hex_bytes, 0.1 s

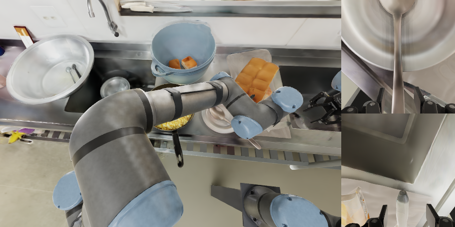R 593 664 262, -33 94 -7, 21 0 -98, 55. L 310 702 210, 0 100 0, 75 0 66, 42. Camera 763, -5 91 40, 100 6 0

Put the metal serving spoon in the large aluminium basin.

8008008008008008005DF806800830800800800857
